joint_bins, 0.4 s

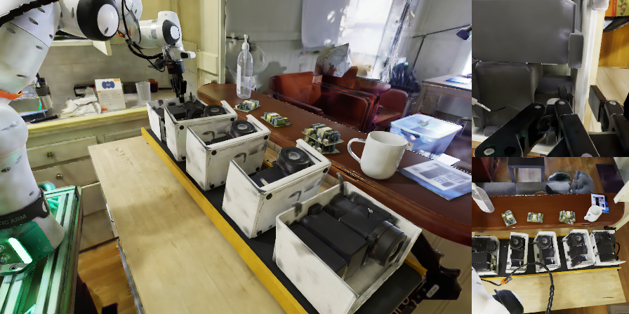R joints 39 39 17 -74 -19 108 45, 479 540 155, 5 -11 -99, -24 96 -12, 29. Camera 313 -607 496, 32 81 -49, 94 -35 3

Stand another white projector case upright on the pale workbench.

94 71 137 75 166 153 101 116
